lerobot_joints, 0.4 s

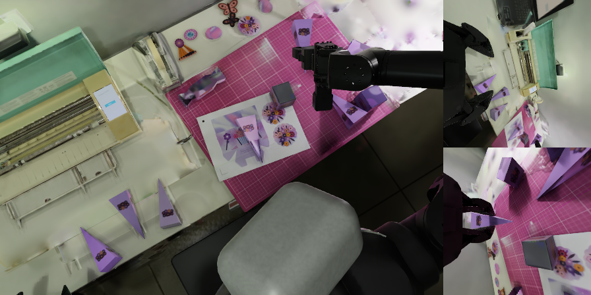R joints -81 -69 115 -102 58 1 47, 502 -426 98, 52 -25 -81, 41 91 -1, 29. L joints 33 8 61 -139 0 45 -77, 259 458 240, 74 -29 -61, -37 -93 -1, 92. Camera 170 49 1140, 18 -10 -98, -50 -87 0
{"right_j1.pos": -81.2, "right_j2.pos": -69.2, "right_j3.pos": 114.7, "right_j4.pos": -101.8, "right_j5.pos": 57.9, "right_j6.pos": 1.3, "right_j7.pos": 47.3, "right_grip.pos": 31, "left_j1.pos": 33.5, "left_j2.pos": 8.3, "left_j3.pos": 61.3, "left_j4.pos": -139.2, "left_j5.pos": -0.1, "left_j6.pos": 44.8, "left_j7.pos": -77.4, "left_grip.pos": 100}

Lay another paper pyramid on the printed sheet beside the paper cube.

{"right_j1.pos": -82.4, "right_j2.pos": -70.1, "right_j3.pos": 114.2, "right_j4.pos": -102.9, "right_j5.pos": 57.8, "right_j6.pos": 1.0, "right_j7.pos": 47.9, "right_grip.pos": 28, "left_j1.pos": 33.5, "left_j2.pos": 8.3, "left_j3.pos": 61.3, "left_j4.pos": -139.2, "left_j5.pos": -0.1, "left_j6.pos": 44.8, "left_j7.pos": -77.4, "left_grip.pos": 100}
